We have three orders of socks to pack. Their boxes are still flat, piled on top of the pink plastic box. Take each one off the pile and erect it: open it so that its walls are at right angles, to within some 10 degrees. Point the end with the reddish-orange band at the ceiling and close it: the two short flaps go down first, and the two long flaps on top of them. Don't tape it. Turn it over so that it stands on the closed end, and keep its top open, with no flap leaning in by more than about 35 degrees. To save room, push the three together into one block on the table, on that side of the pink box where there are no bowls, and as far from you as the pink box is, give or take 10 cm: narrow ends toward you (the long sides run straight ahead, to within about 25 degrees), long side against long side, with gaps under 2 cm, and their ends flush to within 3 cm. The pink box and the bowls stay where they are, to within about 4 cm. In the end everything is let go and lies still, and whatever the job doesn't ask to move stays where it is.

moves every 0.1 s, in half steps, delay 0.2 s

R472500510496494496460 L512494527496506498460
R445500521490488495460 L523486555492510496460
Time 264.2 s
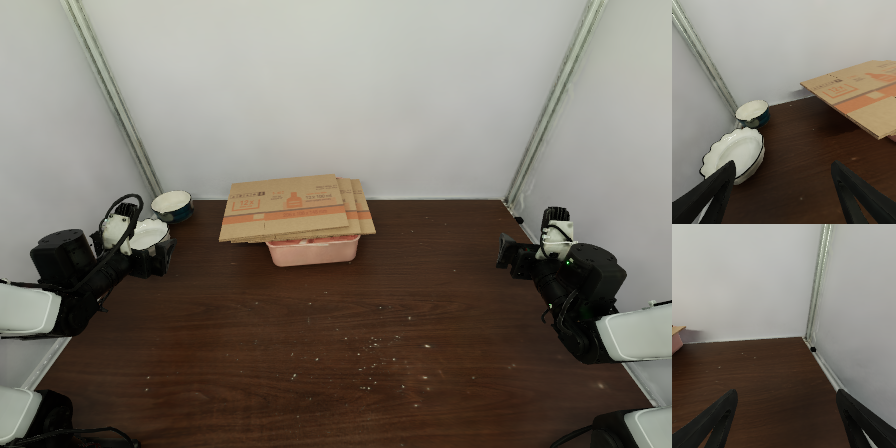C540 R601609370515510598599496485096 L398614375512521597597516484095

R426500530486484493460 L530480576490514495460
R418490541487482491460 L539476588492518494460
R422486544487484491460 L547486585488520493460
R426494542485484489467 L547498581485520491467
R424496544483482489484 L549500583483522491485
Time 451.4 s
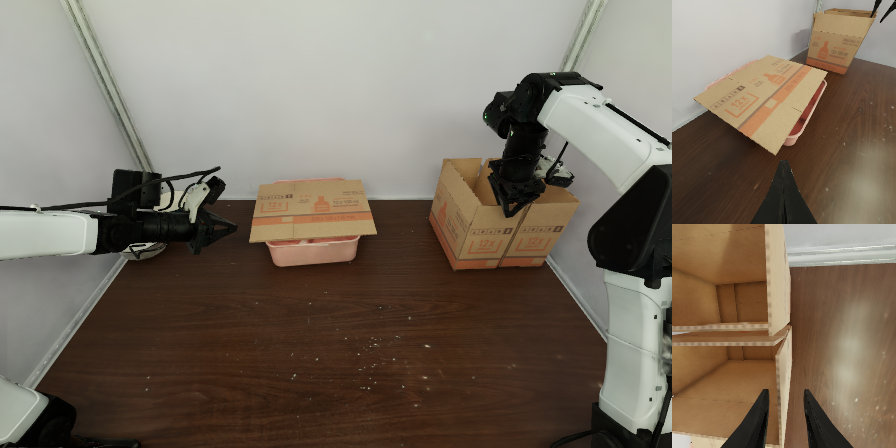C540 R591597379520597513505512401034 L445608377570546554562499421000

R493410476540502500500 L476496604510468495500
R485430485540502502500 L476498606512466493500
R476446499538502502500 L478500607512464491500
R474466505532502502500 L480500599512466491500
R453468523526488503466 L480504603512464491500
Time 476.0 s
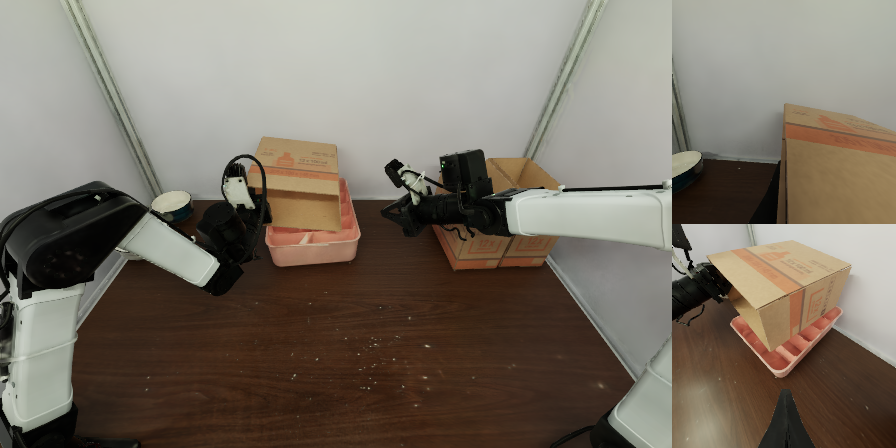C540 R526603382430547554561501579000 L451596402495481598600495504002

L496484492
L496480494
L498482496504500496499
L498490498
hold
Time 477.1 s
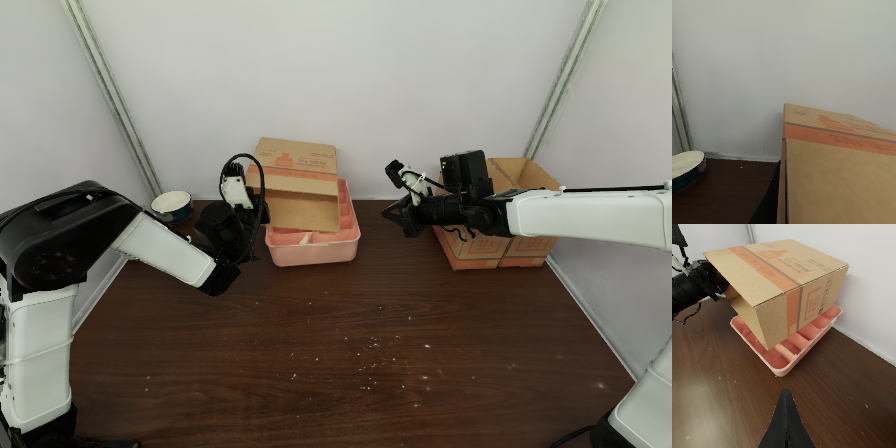C540 R527603381431548554562501579000 L450595400495481598600496504002

R545478451502494502500 L541466450495502490499
R545490445498492500500 L533478450492500492499
R556502435494492498500 L539482444488500495499
R545500445496492500500 L535486452490502495499
R541496444498492500500 L535482448488500495499
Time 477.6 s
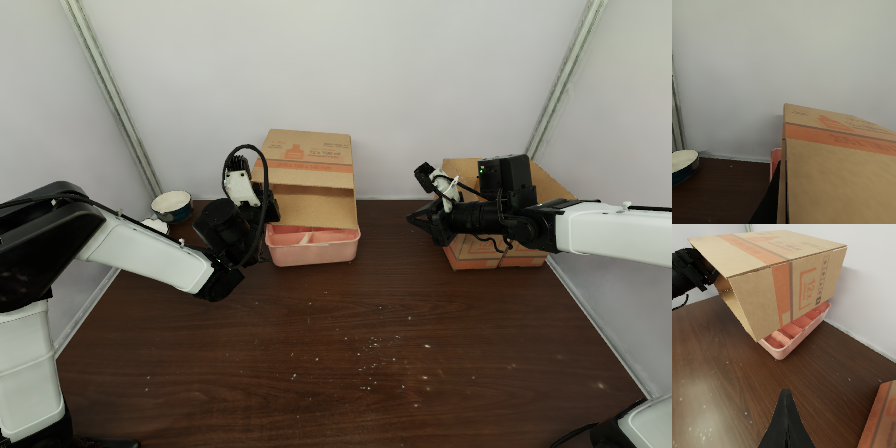C540 R539599371432546557564499577000 L459585390498480598599489500002

R543500439496490500500 L531488446486500497499
R554504431494492500500 L535486438484498497499
R543500443494492500500 L531490446486500497499
R507508442500484498500 L523494441484498499499
R473520439506474496500 L514500437480498501499
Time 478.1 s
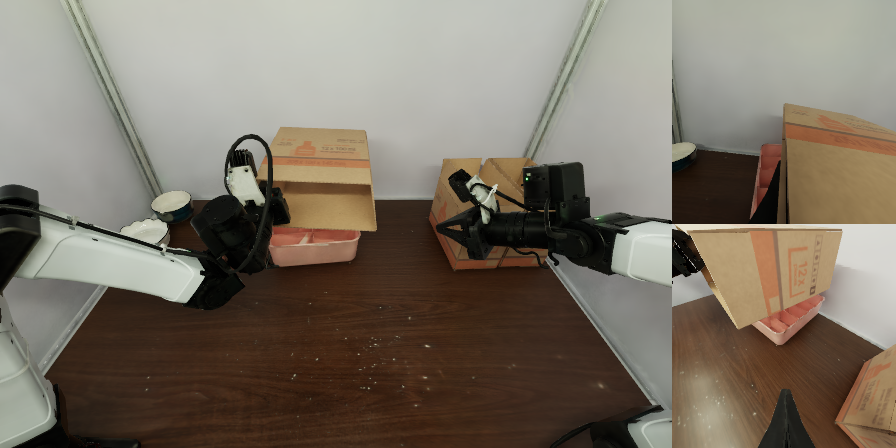C540 R551596361433546558565498576000 L467578378500484599599484497002

R456532430510470491500 L516498423478498501499
R459522444508474494500 L512504437480498501499
R457508448516474493500 L502512438474496503499
R459506448520474493500 L494522436466494508499
R454514438522472491500 L492518424463496510499
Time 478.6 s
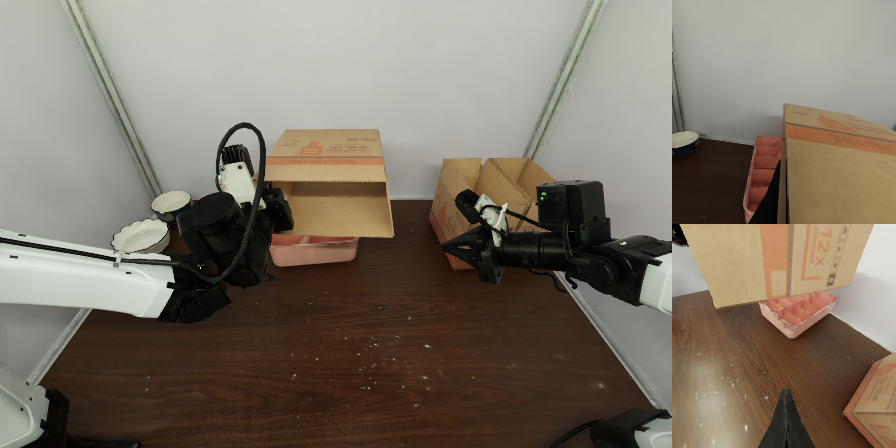C540 R550598350429546553557493582000 L470572364502491600598479496002

R452514435526472491500 L492504422458496508499
R450508435529472490500 L490496428454494509499
R455508446528476490500 L487508445457492512499
R470504472520486493500 L481520449449492517499
R486500497512494495500 L475524447443494521499
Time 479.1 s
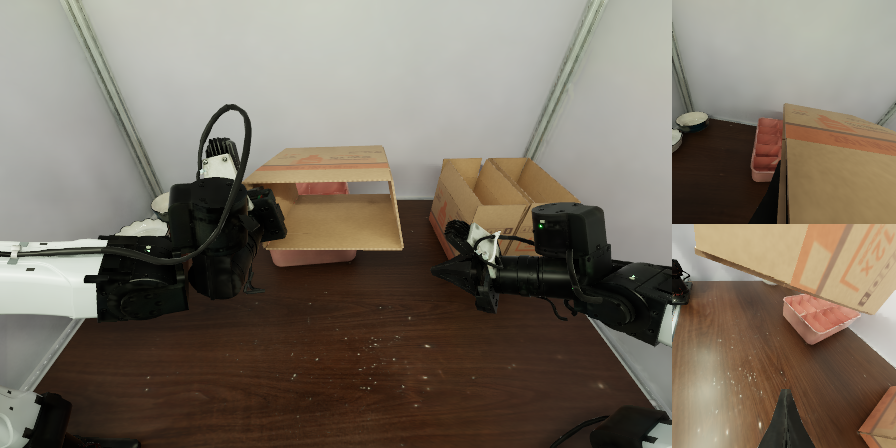C540 R541600336422543545540480589000 L471567351504509599597475498002

R495500510508500498500 L476522461437494520499
R494502508 L480530473431496522499
R492502508 L483548485427498524499
R492502506 L480562493427498526499
R492502504 L474576501429498526499
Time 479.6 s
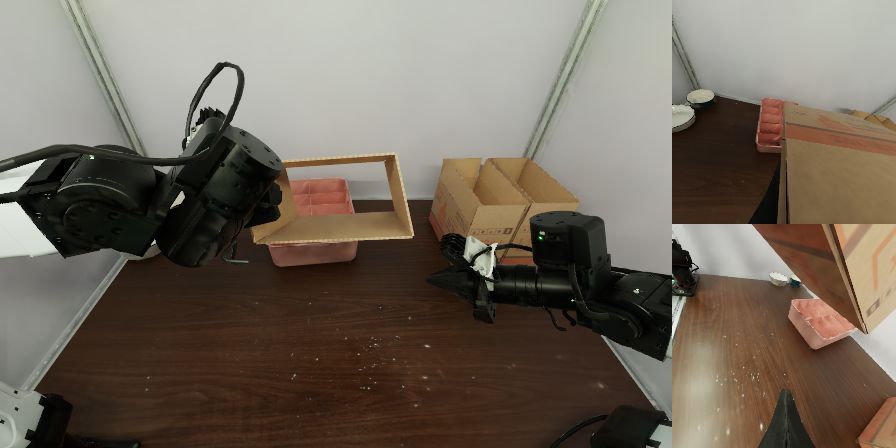C540 R540600333421543544536473589000 L471562345506536593596474504002

R494502502 L478578503431500524499
L486576507431502520499
L490574509433502516499
L493578512433502514499
L493582512433504516499
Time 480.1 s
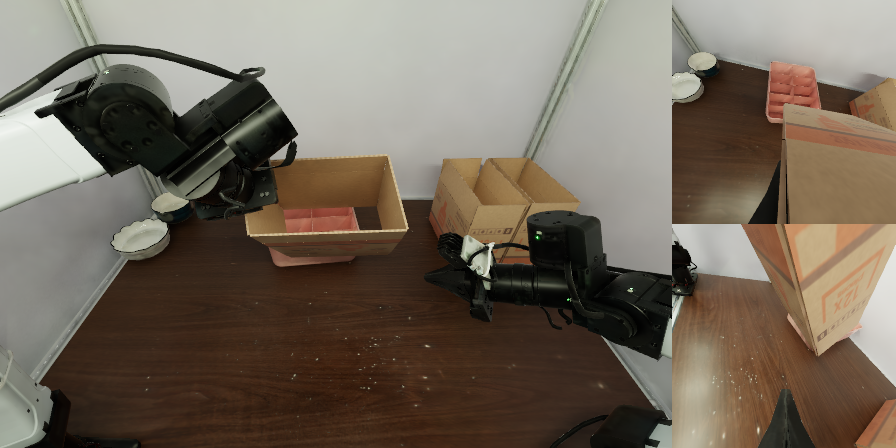C540 R539600334421542545536472589000 L469569348503568573598482513002

L493586512437504514499
L495584510443506511499
L492576504452508509499
L494564502460508508499
L498552502468506506499
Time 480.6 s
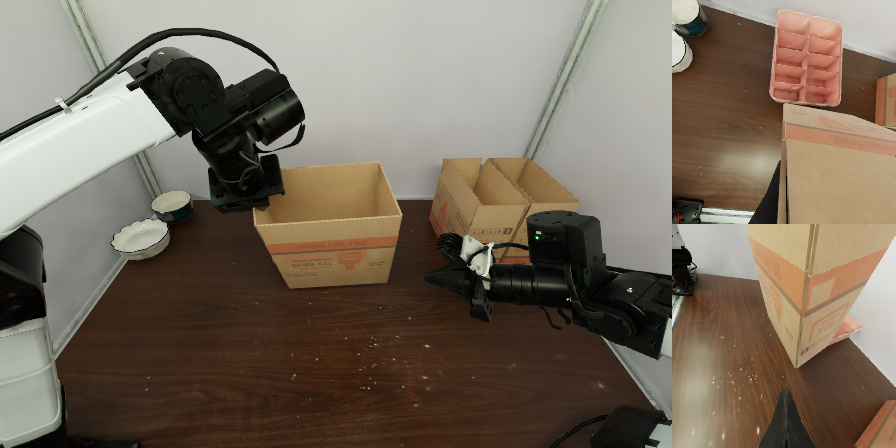C540 R539600334421542545536472589000 L468580355501588547597488520002

L500546502474506505499
L498546502478506507499
L496542502480504507499
L496542504480504509499
L496546506480504509499
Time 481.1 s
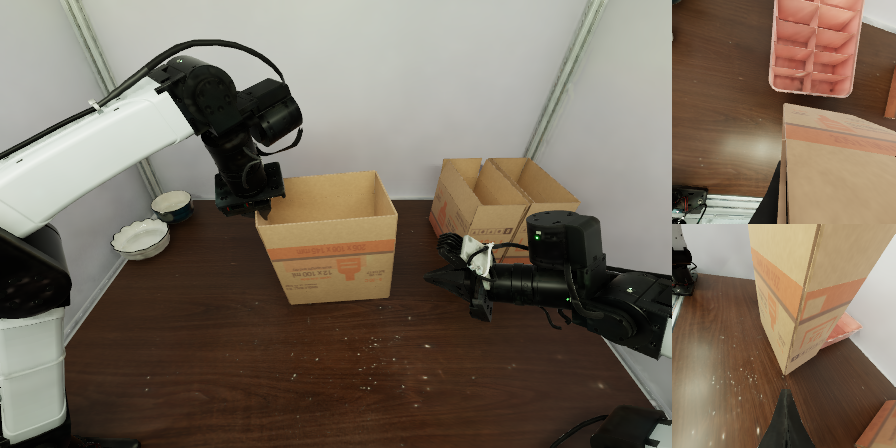C540 R539600334421542545536472589000 L468585356504594535597488520002

L496546508480504509499
L494536504484504509499
L494528500486504509499
L496522498490504509499
L496522498490504509499
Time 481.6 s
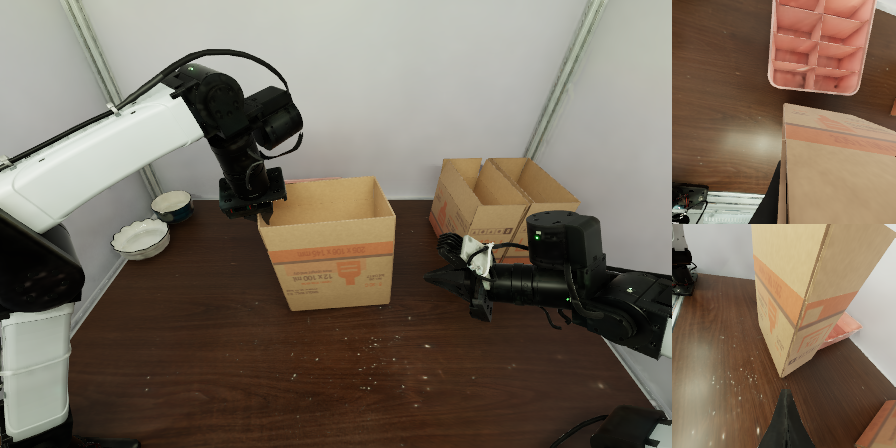C540 R539600334421542545536472589000 L468589358505595529597489521002

L494522498491502511499
L494522498491502511499
L494520498492502508499
L492514496494502506499
L494504494
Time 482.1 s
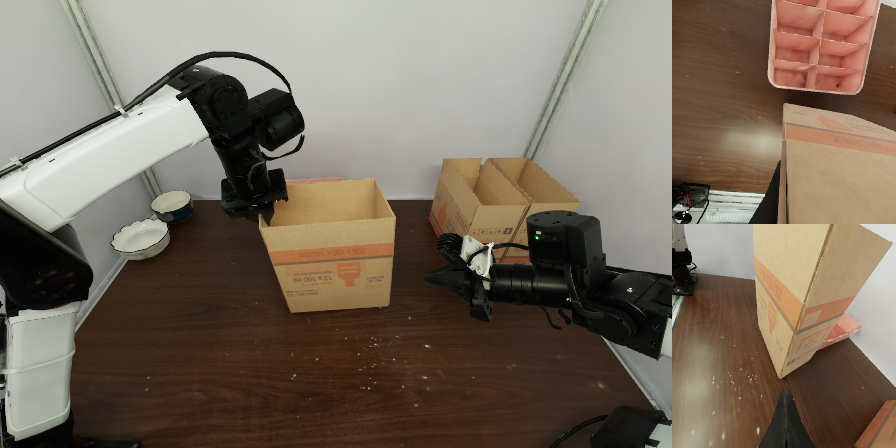C540 R539600334421542545536472589000 L469591358504596527597490521002

L496502494
L496502496
hold
hold
hold
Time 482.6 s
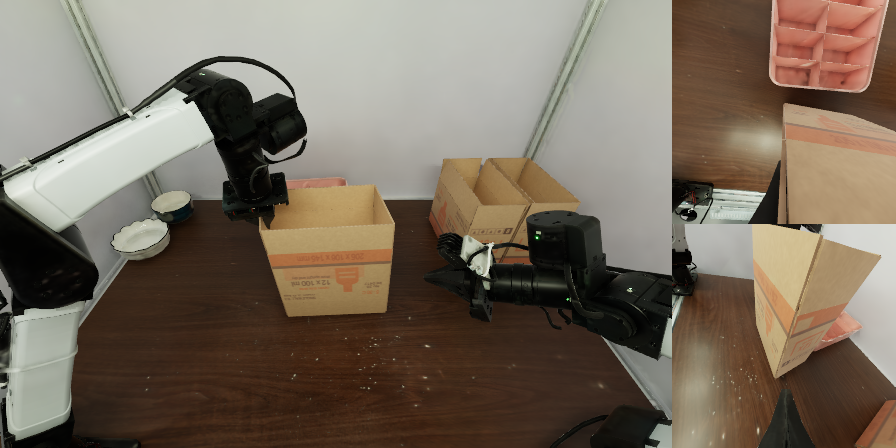C540 R539600334421542545536472589000 L468592358502597526598493520002

hold
L500494500
L500494500
L500494500
R476494497 L500494500
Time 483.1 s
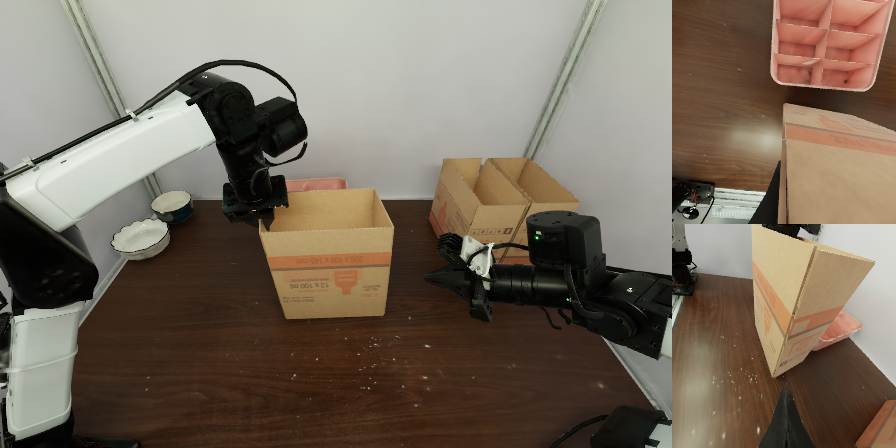C540 R539600334421542545536472589000 L468593357501597525598494520002

R452488495 L500494500
R432480496 L500494500
R426460510504506504500 L500494500
R422444534509512510500 L500494500
R415436549513514513500 L500494500
R409444555513514513500 L500494500
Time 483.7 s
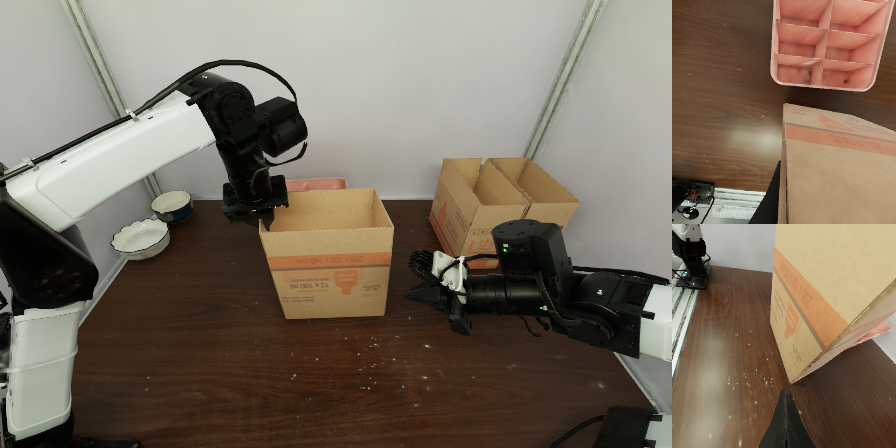C540 R529605329421549537528475593000 L468593357501597525598494520002

R433448548511514513500 L500494500
R460444540513514515500 L500494500500510500499
R484440533513512515500 L500496500498522500499
R489442527513510515500 L502498500496532502499
R489446523511508513500 L502498500496536502499
